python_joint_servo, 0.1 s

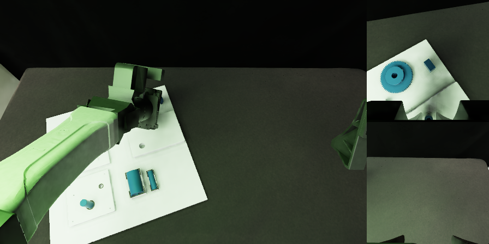R joints 0 73 72 -42 0 0, 336 -253 232, 73 -1 -68, -1 -100 1, 74. L joints -12 120 85 -18 0 0, 488 142 38, 59 -14 -79, -22 -98 1, 22. Camera 201 32 567, 47 3 -88, 1 -100 -2
right.servo_j([0.000, 1.270, 1.262, -0.740, 0.004, -0.004])
right.gripper.move(0.074)
left.servo_j([-0.212, 2.093, 1.488, -0.317, 0.008, -0.002])
left.gripper.move(0.022)

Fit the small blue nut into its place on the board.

left.servo_j([-0.211, 2.096, 1.479, -0.314, 0.007, -0.001])
